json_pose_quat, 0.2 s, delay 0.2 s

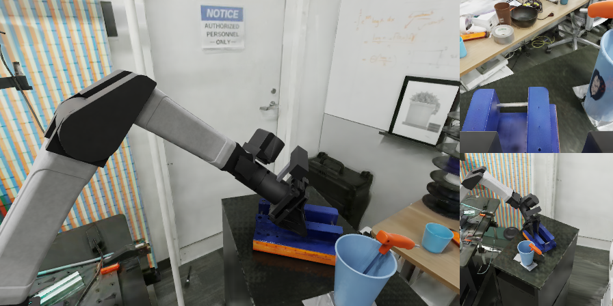R 542 -16 70, 61 -58 -54, -69 -73 0, 22. Camera 205 -315 458, 42 80 -42, 88 -47 -2
{"arm": {"position": [0.542, -0.016, 0.070], "rotation": [0.177, 0.815, -0.324, 0.447], "gripper": 0.022}}

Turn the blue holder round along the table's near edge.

{"arm": {"position": [0.543, 0.007, 0.090], "rotation": [0.087, 0.868, -0.147, 0.466], "gripper": 0.000}}
